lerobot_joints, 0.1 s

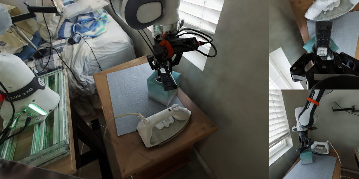R joints -32 25 18 -128 -16 152 -75, 529 -127 159, 0 0 -100, -96 29 0, 48. Camera 282 -502 542, 18 66 -73, 90 -40 -15
{"j1.pos": -32.3, "j2.pos": 24.8, "j3.pos": 17.6, "j4.pos": -128.1, "j5.pos": -16.0, "j6.pos": 151.9, "j7.pos": -74.9, "grip.pos": 55}

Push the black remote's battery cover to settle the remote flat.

{"j1.pos": -31.7, "j2.pos": 26.3, "j3.pos": 16.8, "j4.pos": -127.9, "j5.pos": -16.9, "j6.pos": 153.0, "j7.pos": -74.2, "grip.pos": 10}
